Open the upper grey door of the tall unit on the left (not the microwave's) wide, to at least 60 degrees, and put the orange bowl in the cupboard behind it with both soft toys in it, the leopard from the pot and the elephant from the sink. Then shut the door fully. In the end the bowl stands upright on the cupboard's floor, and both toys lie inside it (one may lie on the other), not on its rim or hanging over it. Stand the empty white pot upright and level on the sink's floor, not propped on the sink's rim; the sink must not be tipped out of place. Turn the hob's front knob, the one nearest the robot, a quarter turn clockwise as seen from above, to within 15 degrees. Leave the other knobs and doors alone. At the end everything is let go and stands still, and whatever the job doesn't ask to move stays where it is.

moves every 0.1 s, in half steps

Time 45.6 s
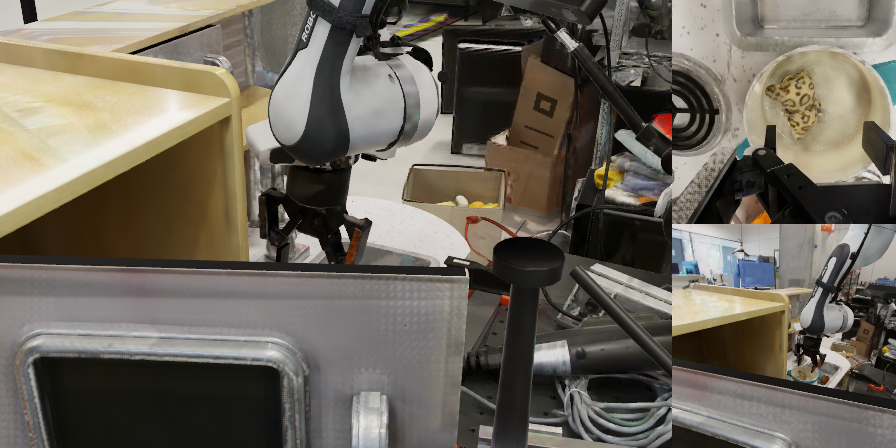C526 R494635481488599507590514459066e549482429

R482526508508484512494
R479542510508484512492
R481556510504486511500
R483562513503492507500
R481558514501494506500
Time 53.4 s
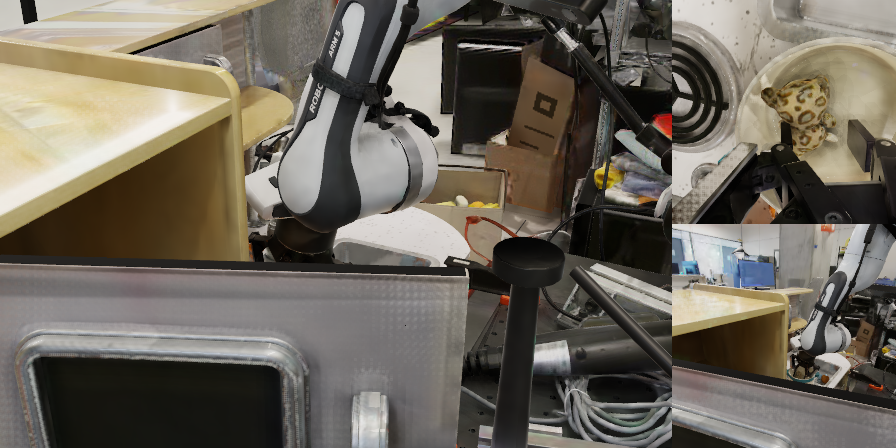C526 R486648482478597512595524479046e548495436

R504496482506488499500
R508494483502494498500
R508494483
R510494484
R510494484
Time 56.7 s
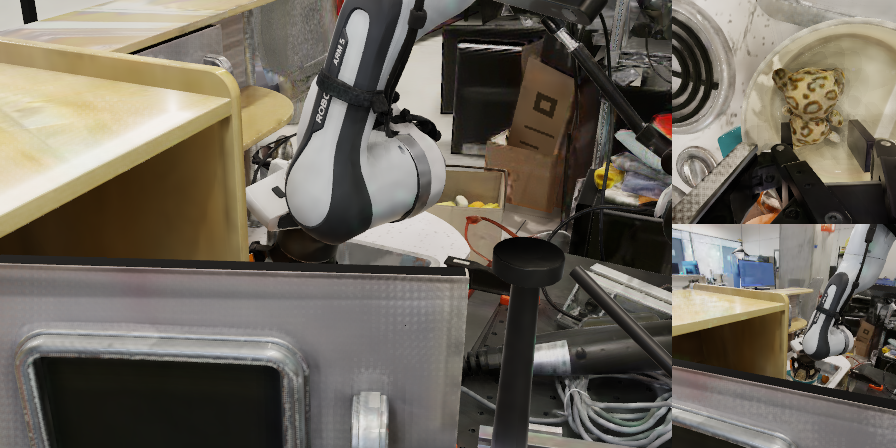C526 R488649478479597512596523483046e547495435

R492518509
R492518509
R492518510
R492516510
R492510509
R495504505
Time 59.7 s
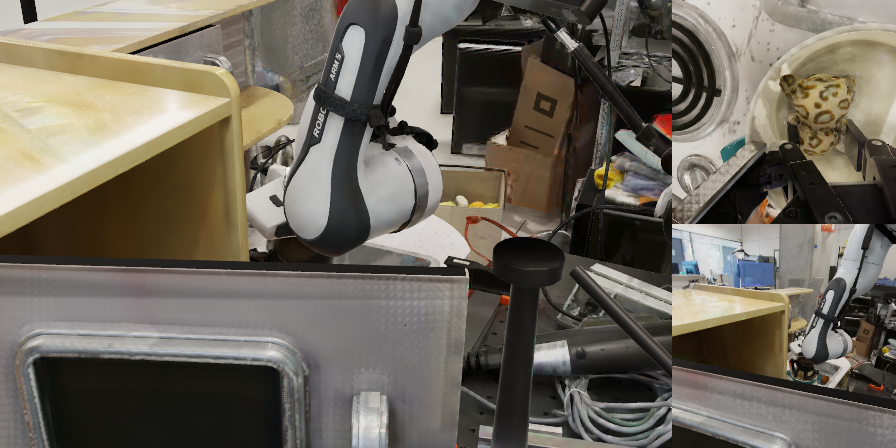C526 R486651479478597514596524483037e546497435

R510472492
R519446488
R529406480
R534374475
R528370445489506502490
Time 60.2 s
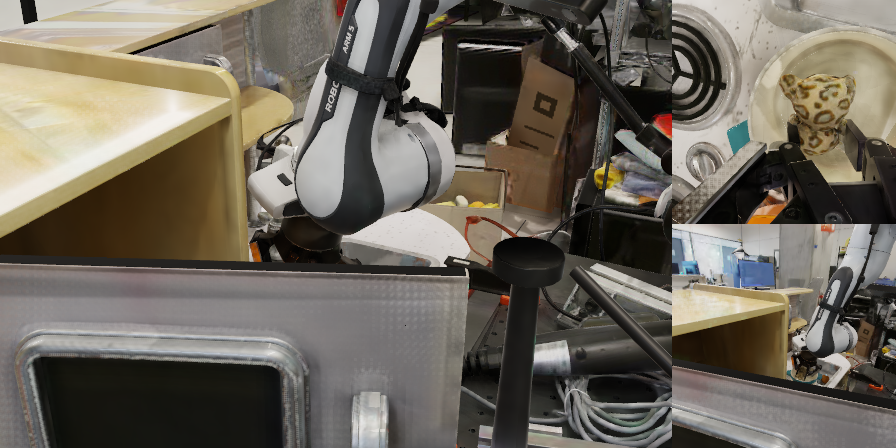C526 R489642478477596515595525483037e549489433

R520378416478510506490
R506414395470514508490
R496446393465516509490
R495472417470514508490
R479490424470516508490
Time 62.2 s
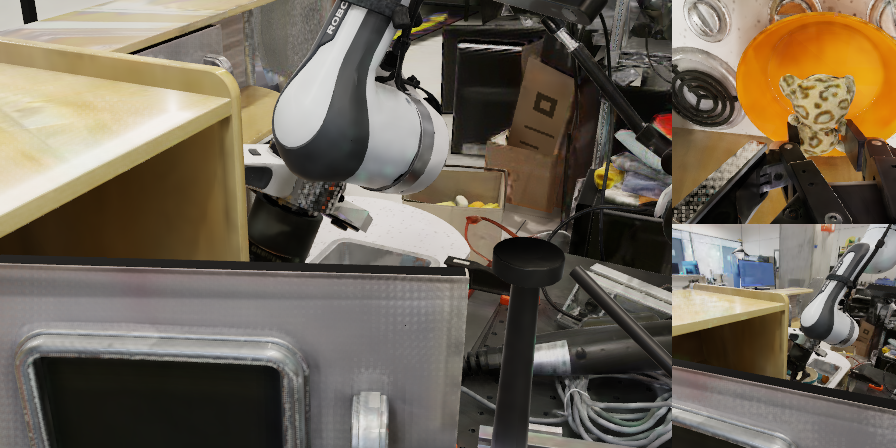C526 R475632442463591482584525451037e563486442

R467506501489506502490
R472506504491506502490
R474504505491506502490
R474504505493506503490
R474504505493506503490
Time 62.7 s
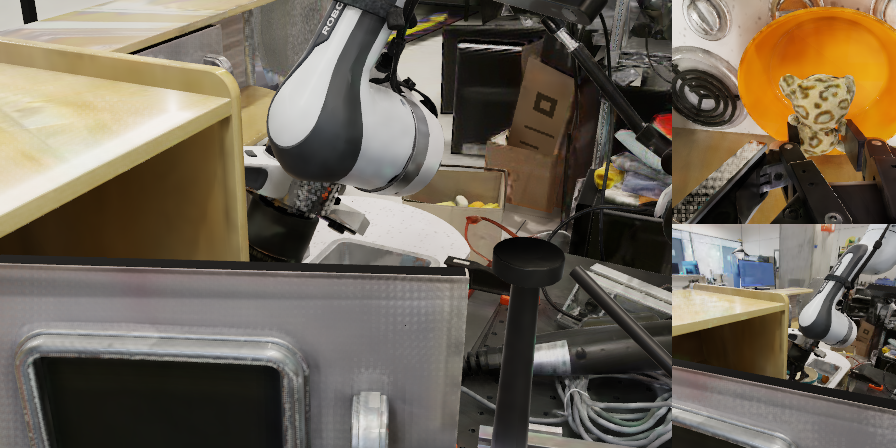C526 R473633442462590481583524449037e563487443

R477504503493504503490
R485504503
R493504503
hold
hold
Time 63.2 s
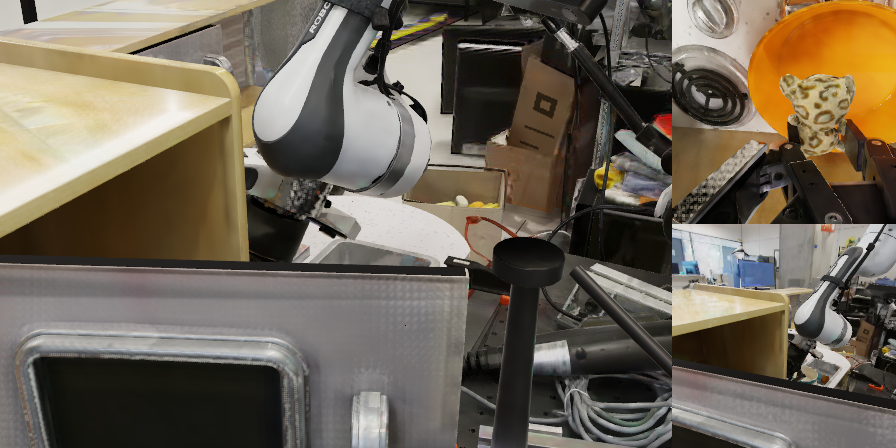C526 R471633442461589479582523447037e563489444

hold
R502496498
R502496498
R502496498
R504498499
R504498501
R504498501
R504498501
R495518495
R486538491
R476560487
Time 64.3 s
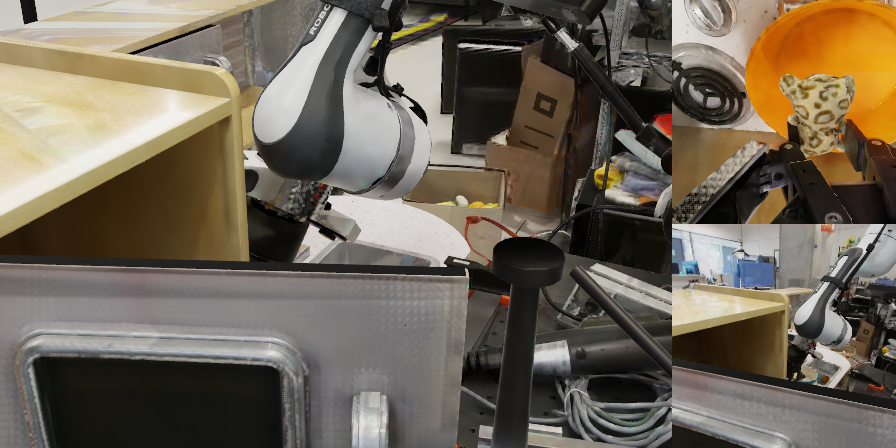C526 R471634441461589478582523448037e562490444

R466578487
R461582490
R460578494
R467558501
R476538507
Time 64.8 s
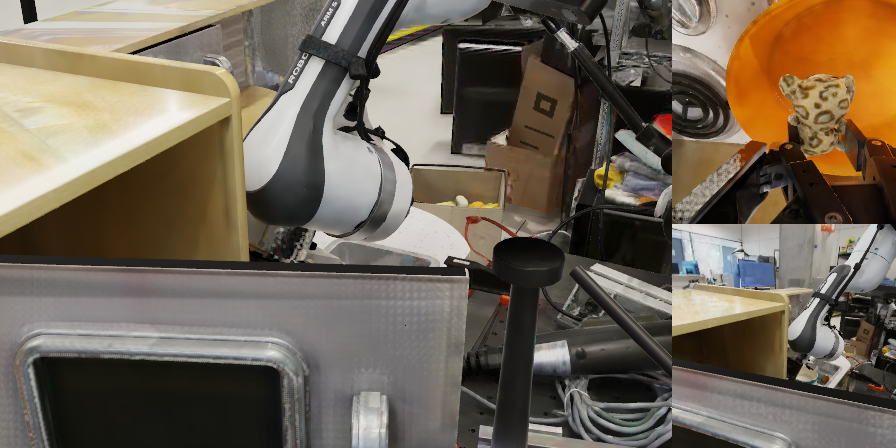C526 R467645438462589477582522448037e557499444

R483522511
R489514512506500501490
R492510510506500501515
R493510505506500501515
R494510501504500501515
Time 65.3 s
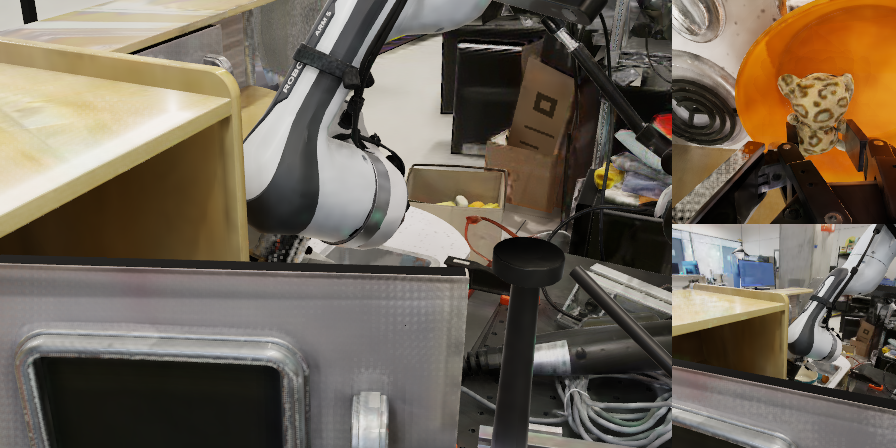C526 R465646439461590479582523448045e555501444

R496508499502500500513
R498506500
hold
hold
hold
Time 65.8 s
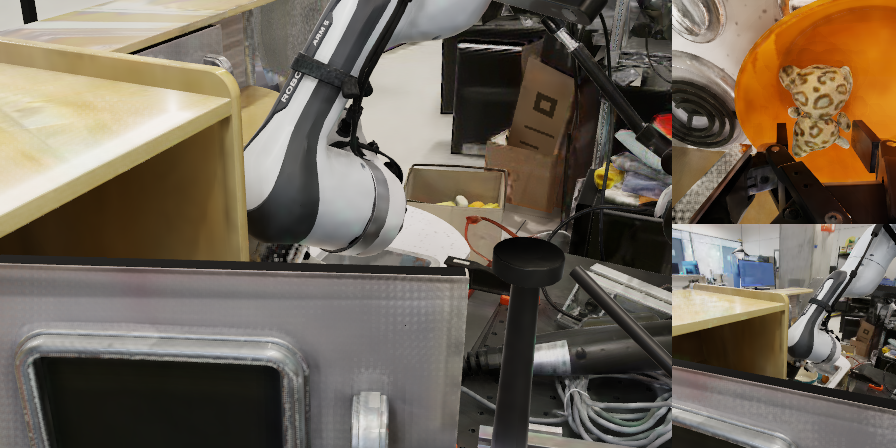C526 R465647439461590479582524448052e554502444

R500496498
R502496498
R502496498
R515468505
R528438512
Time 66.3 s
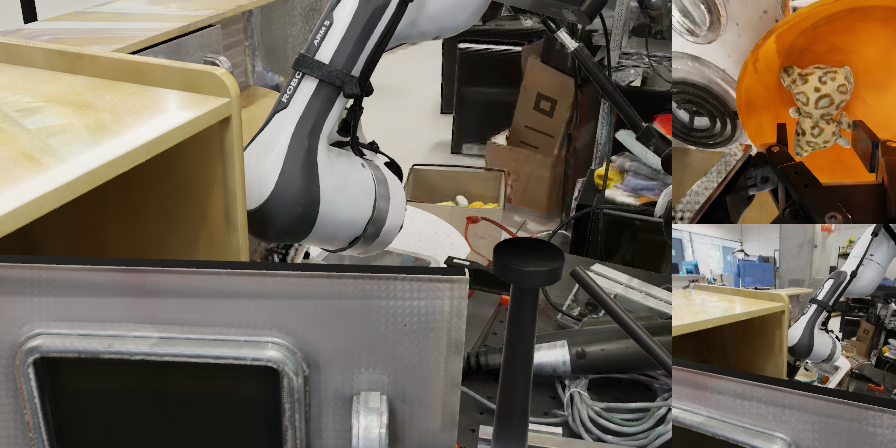C526 R465647440460590480582524448052e555501444

R549402527498502498500
R572370534497506495500
R591384544496518489500
R600408548495526485500
R589442535495524485500
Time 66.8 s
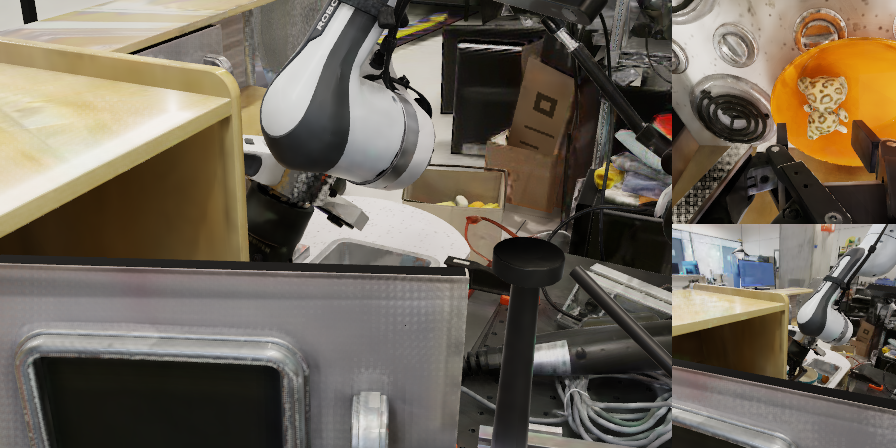C526 R473631451459590484575524439052e565489445

R581466534494530482500
R577482541492538482500
R561488529493530484500
R561486540493534484500
R562484546492538482500
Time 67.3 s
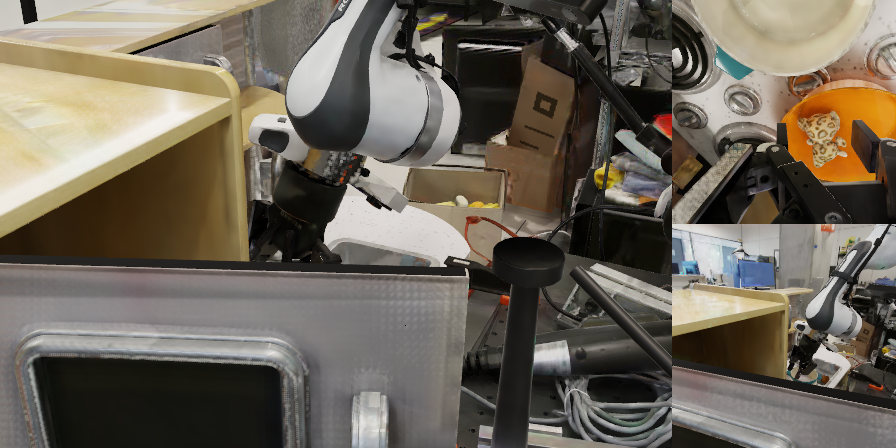C526 R483630461462592489562517423052e568483443

R552482534493530484500
R552482542493532484500
R550482552493538484500
R541484539495530487500
R540486550495534485500
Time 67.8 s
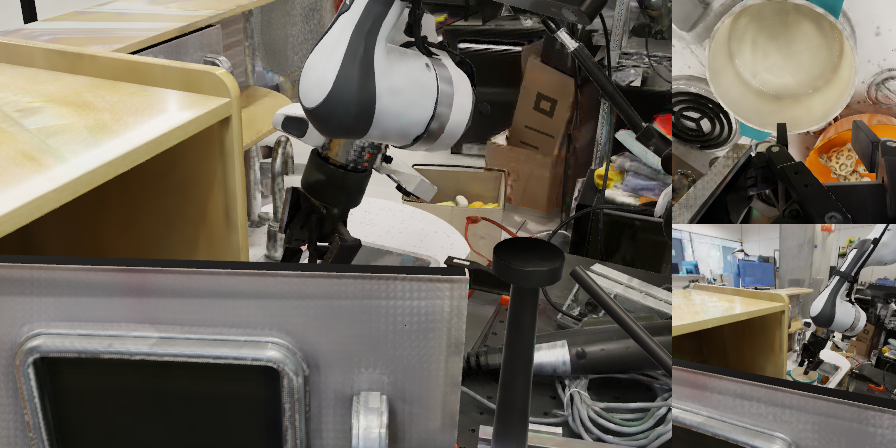C526 R492631471468595495545510411052e567480441

R539488557493538484500
R529488545495532487500
R529488553493534486500
R533490558493538486500
R527488547494532490500
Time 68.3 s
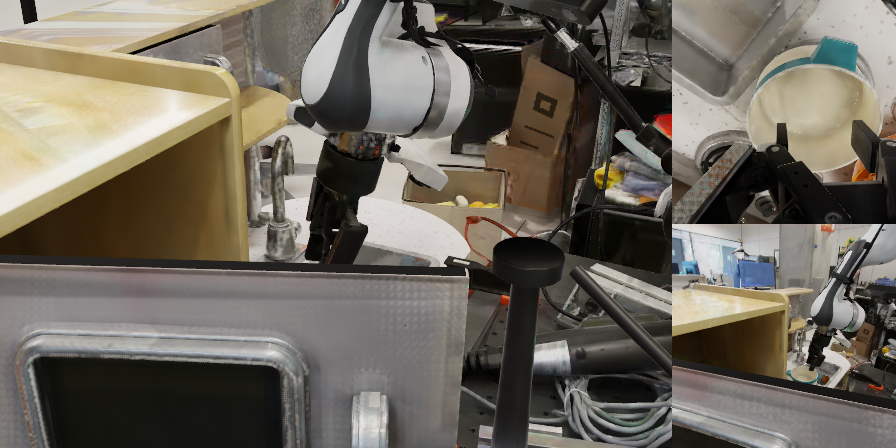C526 R498632483475597499525506403052e564480438

R529490553494534489500
R533494558492540488500
R525494546492532490500
R524498552492534490500
R526506559492540490500
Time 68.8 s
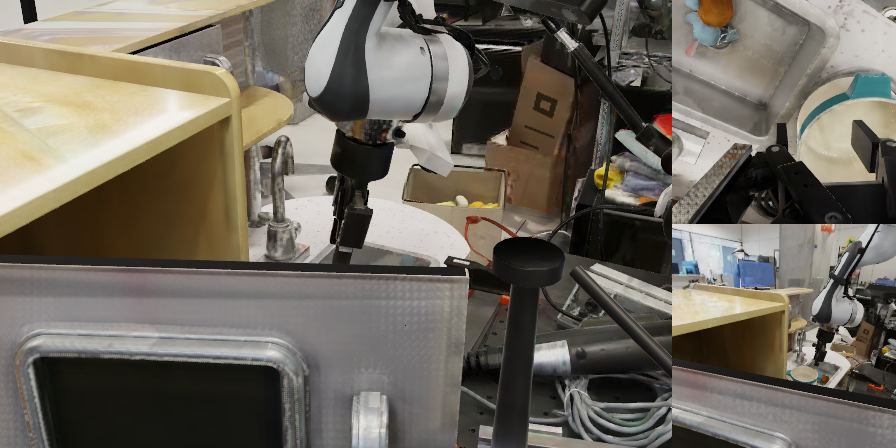C526 R505632494482598502504502400052e561480437

R519508545493532492500
R522520552494536490507
R525530556492540490507
R515526544493532492507
R518532551494534490507
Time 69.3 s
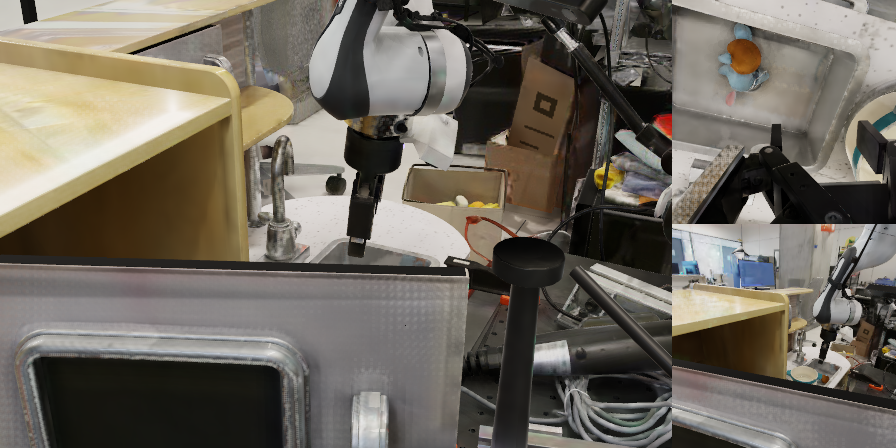C526 R512635504489599503481501402059e557484437

R521538556492540490507
R515530544493532492507
R518536551494534490509
R521540556494540490508
R515532544493532492507
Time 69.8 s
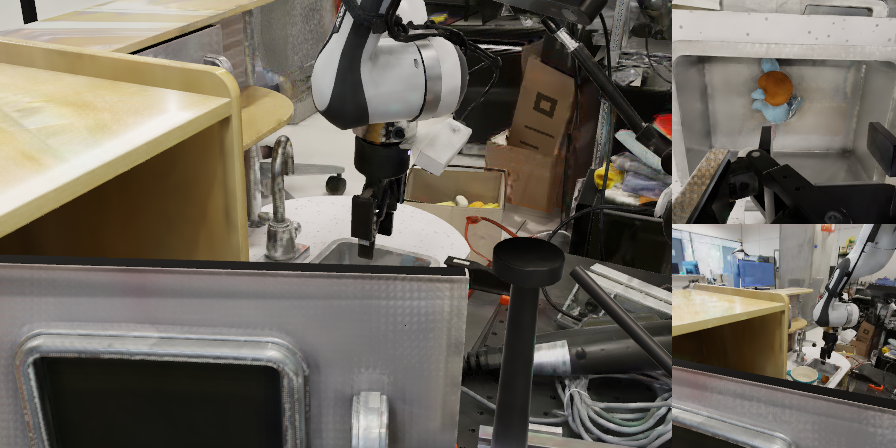C526 R518641513497600502459501409073e553492439

R508546541495526495506
R503556531495522497505
R502560527495520497505
R501556523497518497500
R496550518496512499500
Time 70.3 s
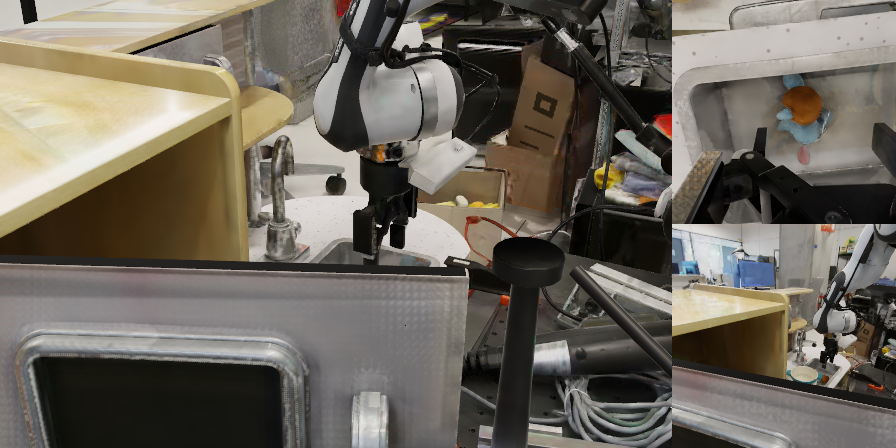C526 R522650518501600501448502414078e551502442

R492540510496508501500
R489530506
R489522504
R489518502
R491516502
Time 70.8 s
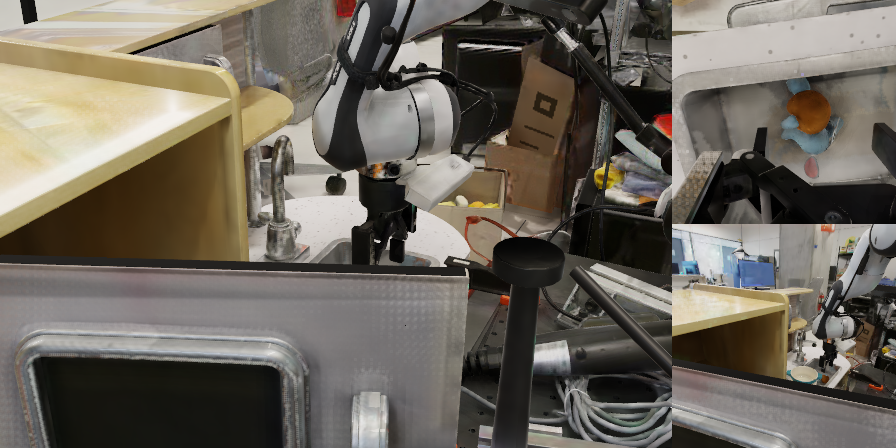C526 R521656519502600501447502415078e551508443

R492518500
R492518500
R492512500
R491508502
R491502502
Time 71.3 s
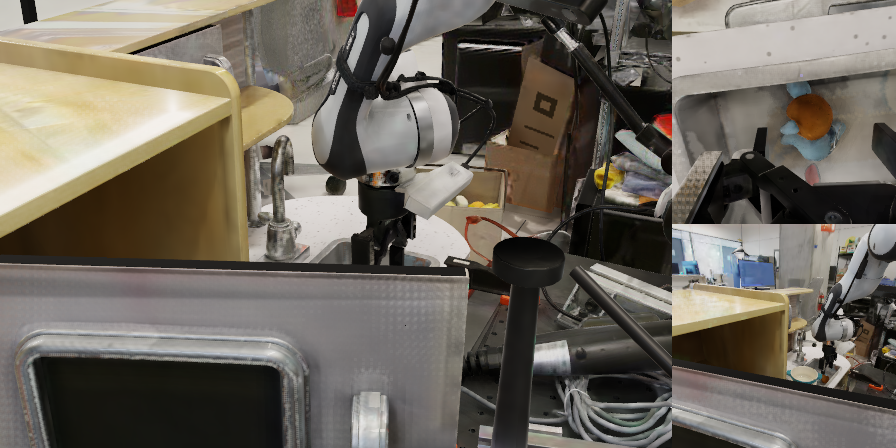C526 R521659519502600501447502415078e550510443

R491500502
R492498500
R492500500
R494500501
hold
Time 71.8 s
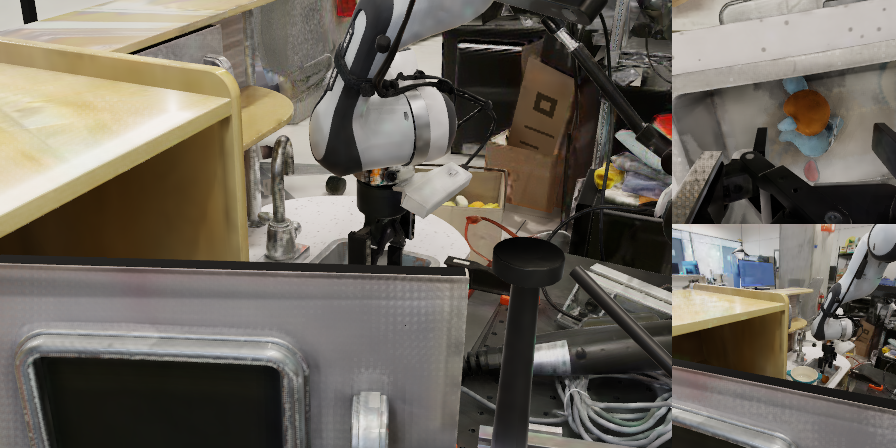C526 R520659519501600500445500416078e550511443

hold
hold
hold
hold
hold
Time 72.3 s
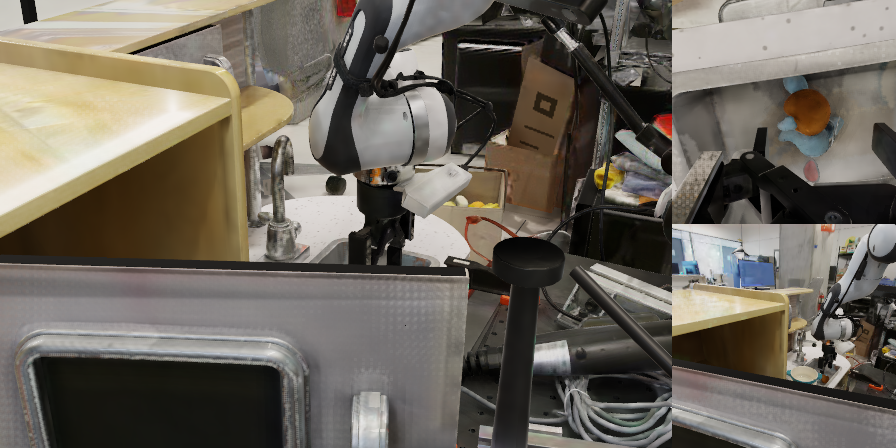C526 R520659519500600499446500416078e550512443

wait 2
R498522502
R497542503
R497548505
R497554505
R494550507
R494544507
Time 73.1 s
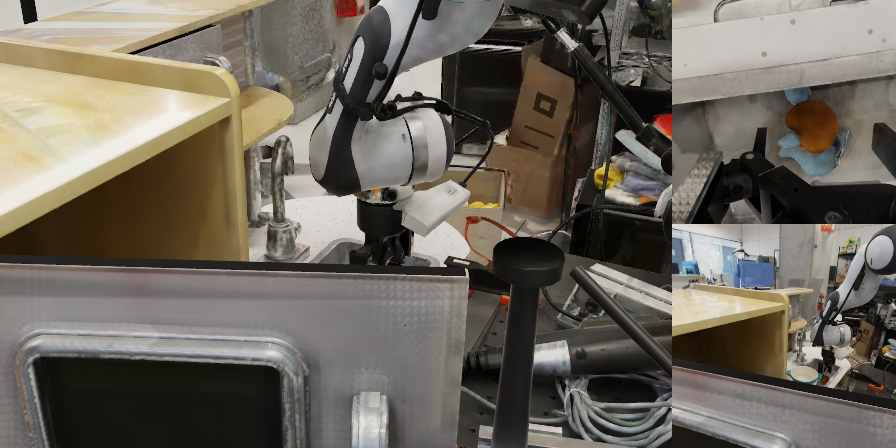C526 R521667519501600499447500415078e550518444

R492534507
R492526507
R493522505
R493520505
R493520503
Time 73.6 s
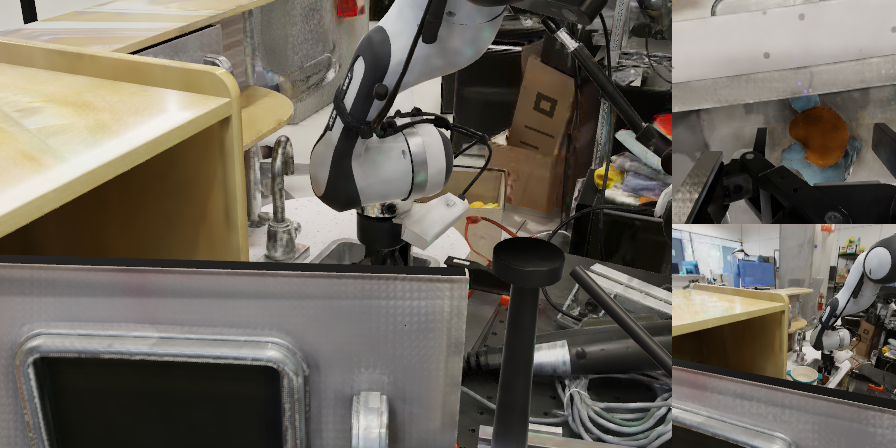C526 R521671520501600499447500415078e550524444

R491522502
R492518500
R492512500
R492506500
R491502502
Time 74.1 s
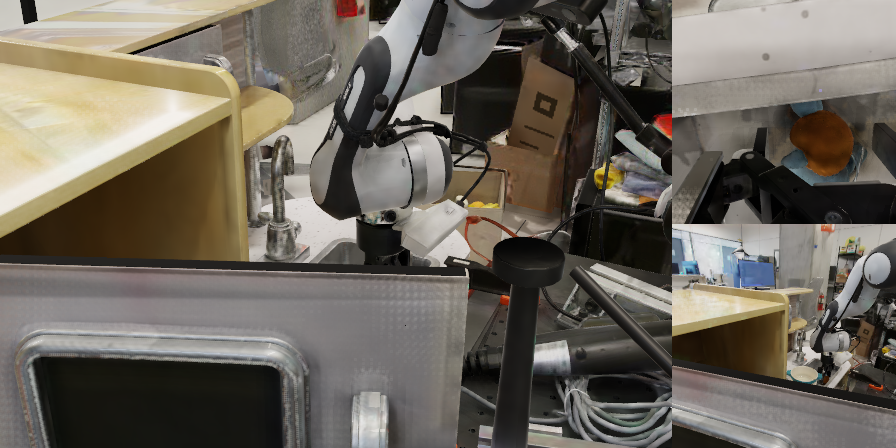C526 R521674520501600499448500415078e550526445

R494500501
R496500501502504502460
R498502500502502500460
R500500500502500500460
R500500502502500498460
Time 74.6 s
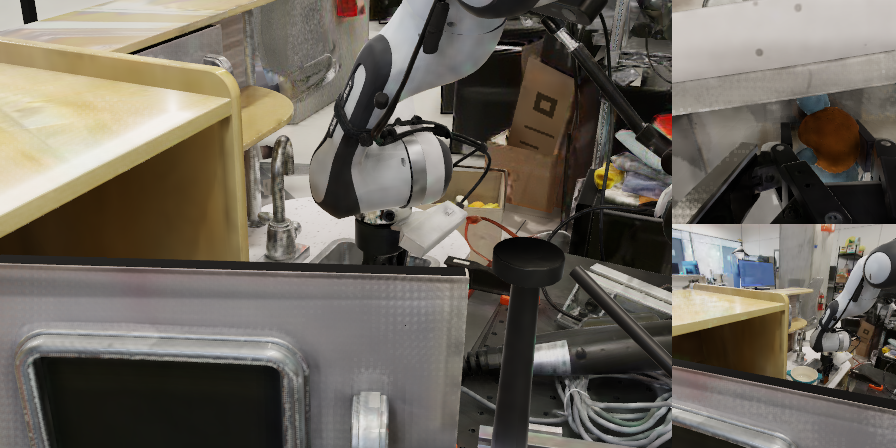C526 R520674520500600499446499416045e551526445

R500500502502500498460
R502500500502498498460
R502500500502498498460
R502500498500498498460
R504500499
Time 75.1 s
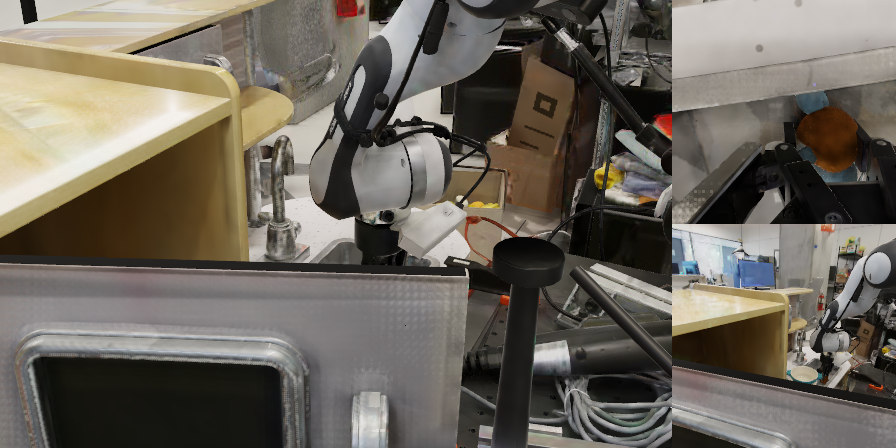C526 R519674520500600500446500416042e551526445

R502500498
hold
hold
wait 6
R503468497
R503438495
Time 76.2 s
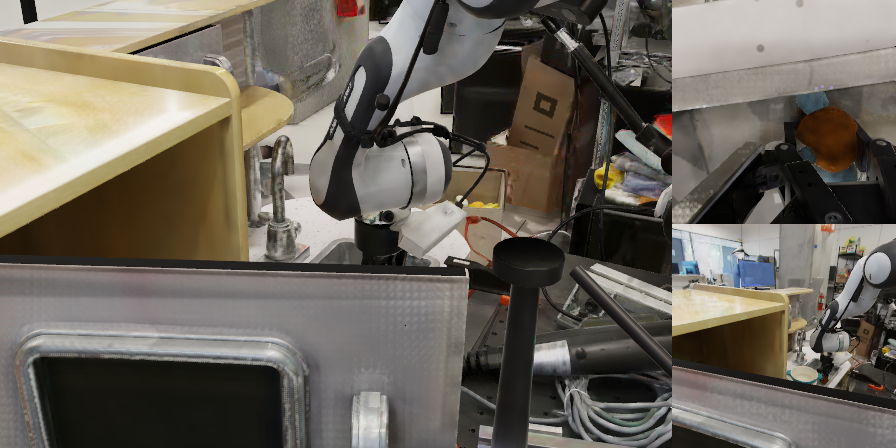C526 R519674520500600500446500416042e551525445

R504394491500498500490
R506356483500496500490
R502344464498482502490
R496346442498468502490
R494364425497456503490
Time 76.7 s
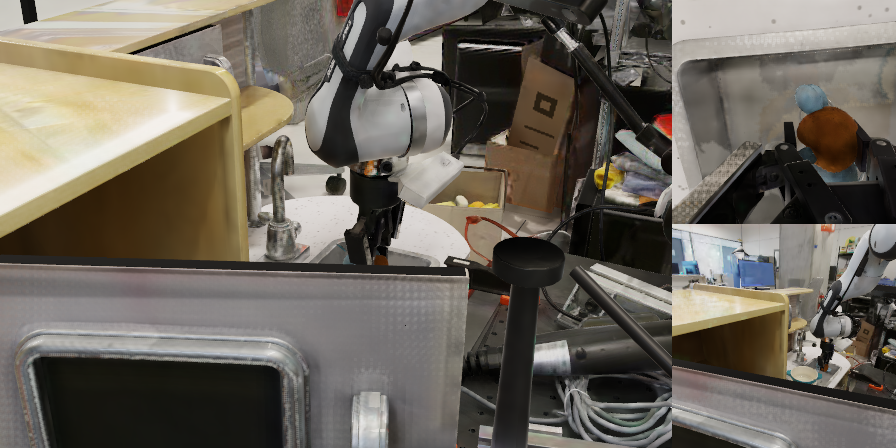C526 R517653520499600501453501411042e551508443

R487380415497450505490
R486398413499446506490
R484408415501446506490
R480418414500446508490
R476424413502446509490
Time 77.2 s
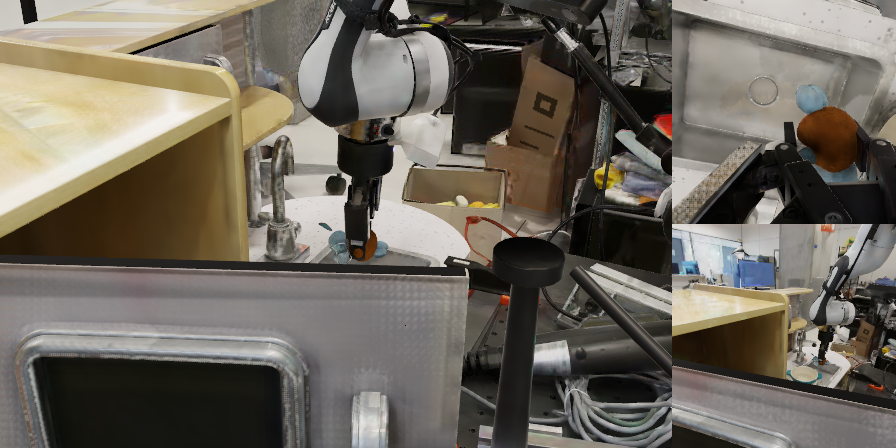C526 R511638507496600500484499401042e553490438

R472432410502446511490
R473440408502446511490
R484454431500460508490
R484458433501460506490
R480460430503458507490
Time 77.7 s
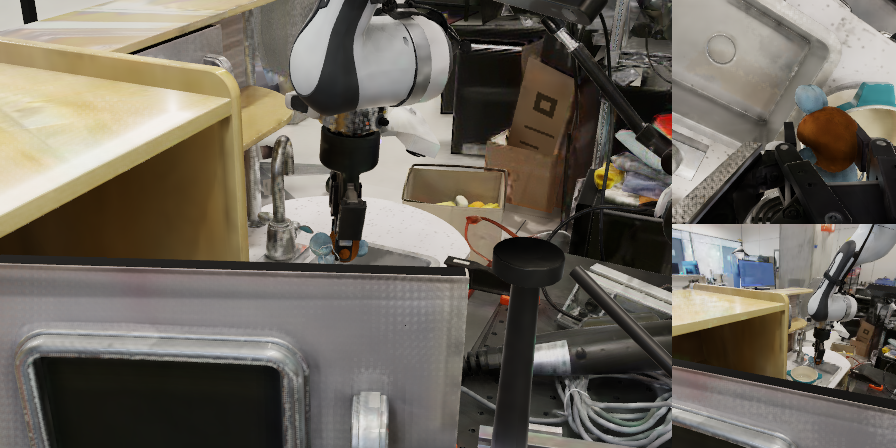C526 R505631494493600498512499401042e556481434

R485466446503466507490
R479468434502462509490
R479468428502458509490
R485472444502466509490
R483476437502464509490
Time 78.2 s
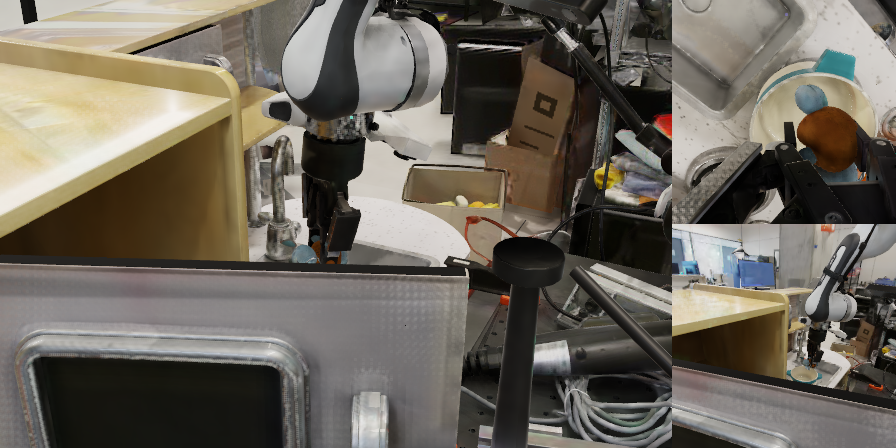C526 R499629482491599496534499406042e557478432

R480480430502458509490
R487482446503466507490
R483486437503464507490
R480490432504458509490
R485488446503466507490
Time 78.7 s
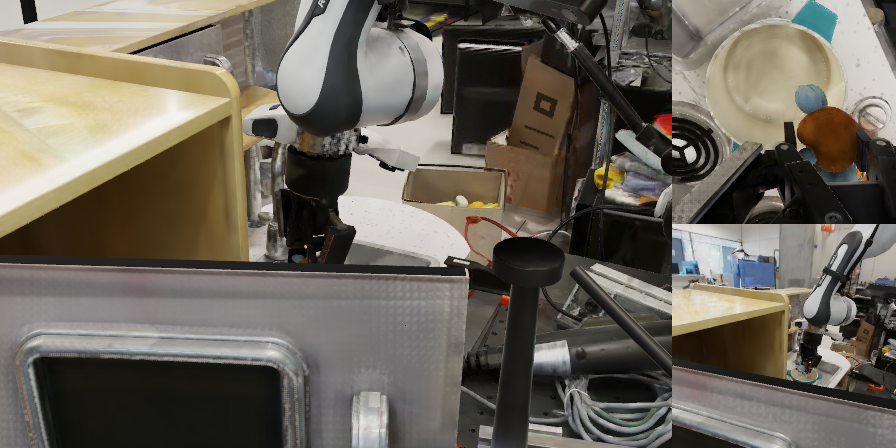C526 R493630470489599494555501416041e556477431

R483490437502464509490
R480494432502460509490
R485492448502466509490
R482496439502464509490
R479500438502460509490
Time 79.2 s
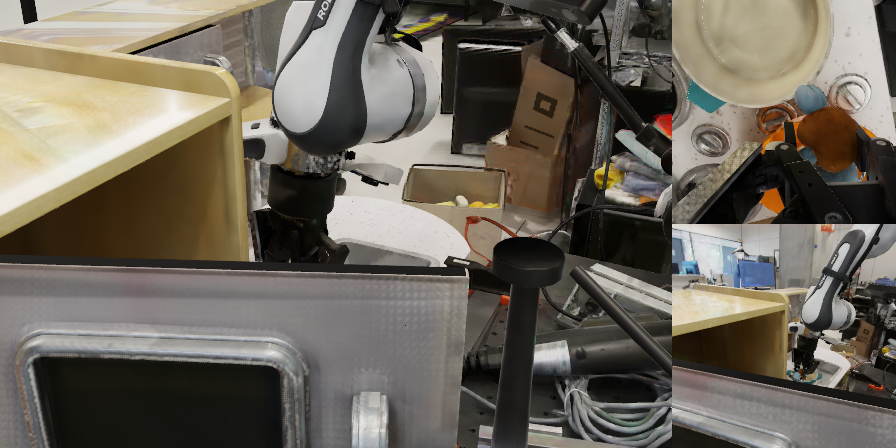C526 R489631458488599491571503430041e556477430

R482500449502466509490
R482504449502468509490
R483506455502470509490
R483506457503472507490
R484506462503476507490
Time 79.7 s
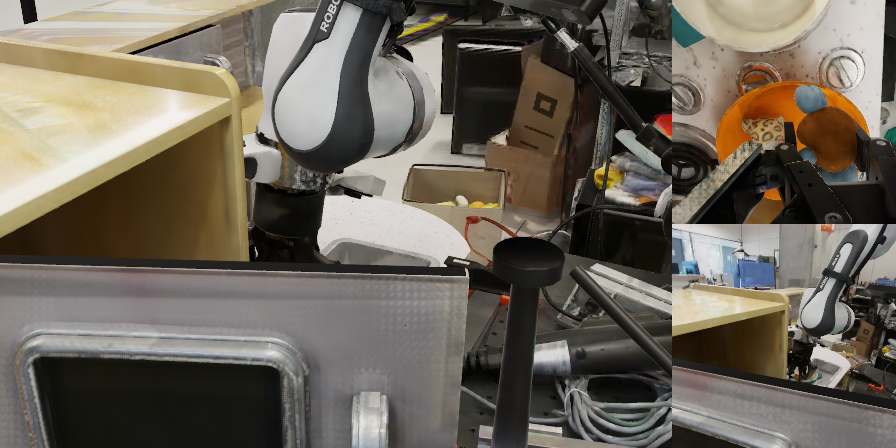C526 R485632449487599489583505444041e555477430

R485504472503482507490
R489502477503484507490
R490502479501486506490
R490502479501486506490
R490502479501486504490
